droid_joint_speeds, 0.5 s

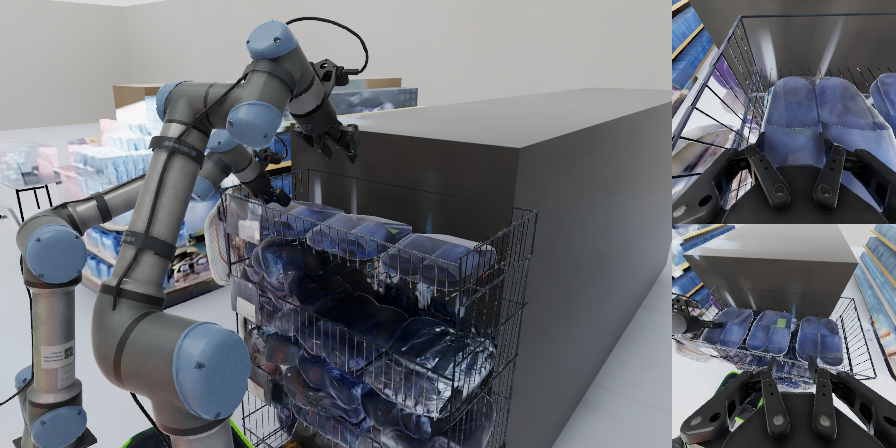R joints -70 -85 -39 -101 85 4, 468 -315 1466, 70 15 -70, 21 -98 0, 52. L joints -97 -98 -66 -64 97 -8, 670 120 1226, 67 3 -74, 4 -100 0, 80. Camera -279 -1003 1648, 69 65 -31, 68 -73 0

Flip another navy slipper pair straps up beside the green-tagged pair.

[0.00, 0.00, 0.00, 0.00, 0.00, 0.00, 0.40, -0.24, -0.30, 0.88, -0.70, 0.55, -0.07, 0.07]
